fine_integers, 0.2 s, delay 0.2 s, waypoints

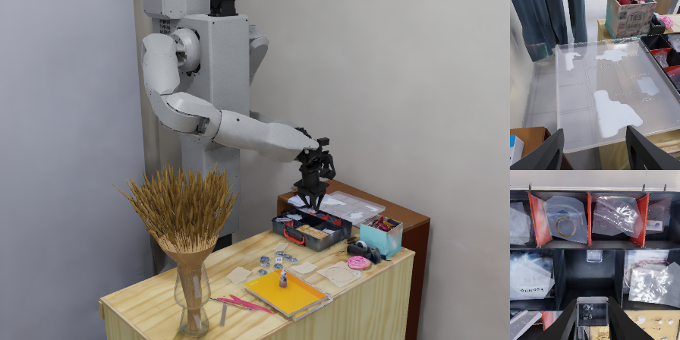R 558 12 104, 0 17 -99, 100 6 1, 24. L 410 249 123, 89 -13 -44, -14 -99 1, 51. Base. Camera 1761 -1299 884, -71 62 -34, 66 75 0
55753,1161,10396,-20687,-21982,-1803,2393,40964,24895,12347,25924,-1780,16158,5066,0,0,0

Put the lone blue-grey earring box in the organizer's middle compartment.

55598,568,8862,-20687,-21982,-1803,1870,40966,24883,12349,25922,-1756,16183,5002,-3,-12,-16
